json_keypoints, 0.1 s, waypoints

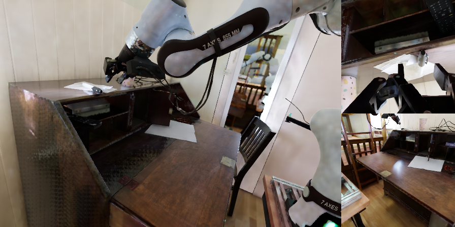R 775 89 317, 65 -18 -74, 35 93 8, 48. Camera 353 587 434, 32 -89 -33, -91 -39 16
{"arm": {"points": [697.4, 110.6, 405.4, 763.1, 56.8, 314.0, 787.3, 120.4, 319.5]}}

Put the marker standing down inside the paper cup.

{"arm": {"points": [709.2, 129.1, 412.4, 779.6, 75.0, 325.0, 800.4, 139.2, 328.0]}}
